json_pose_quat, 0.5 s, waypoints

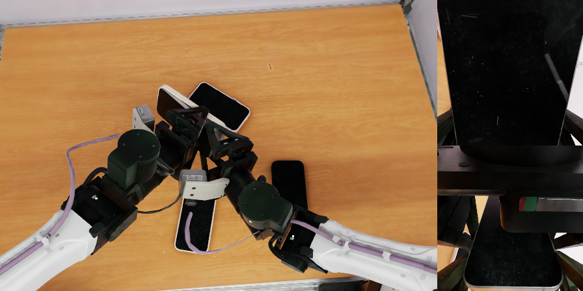R 292 -2 205, 87 46 -16, 29 -23 93, 72. L 325 18 202, 69 -61 -40, 31 -25 92, 75. Camera 58 -6 816, 35 -2 -94, -7 -100 -1
{"right": {"position": [0.292, -0.002, 0.205], "rotation": [0.237, 0.499, 0.575, 0.603], "gripper": 0.072}, "left": {"position": [0.325, 0.018, 0.202], "rotation": [0.502, 0.759, 0.353, 0.220], "gripper": 0.075}}

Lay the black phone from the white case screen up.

{"right": {"position": [0.266, -0.022, 0.210], "rotation": [0.231, 0.495, 0.576, 0.608], "gripper": 0.060}, "left": {"position": [0.372, 0.059, 0.198], "rotation": [0.500, 0.755, 0.358, 0.228], "gripper": 0.060}}
